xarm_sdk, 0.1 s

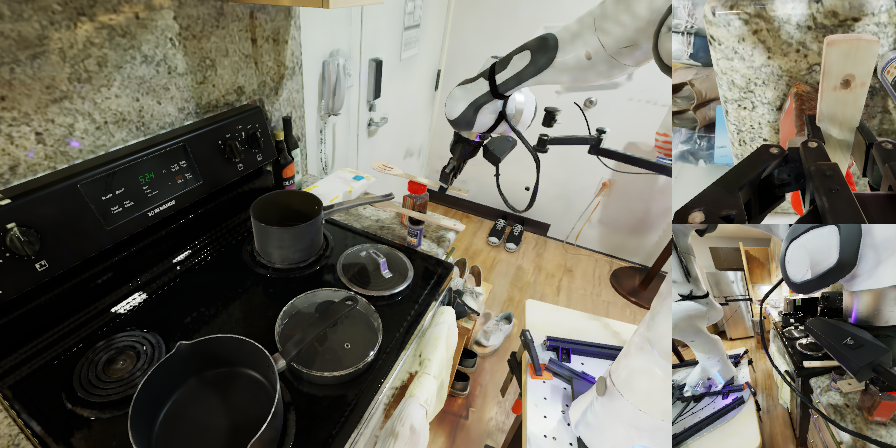R 398 -433 158, 22 -6 -97, 26 97 -1, 23. Camera 329 504 652, 32 -76 -57, -92 -39 0
arm.set_servo_cartesian([398.3, -433.4, 157.7, -179.7, 13.0, 165.3])
arm.set_gripper_position(227)

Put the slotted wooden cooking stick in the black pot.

arm.set_servo_cartesian([399.5, -412.5, 212.4, -180.2, 12.7, 165.3])
arm.set_gripper_position(4)
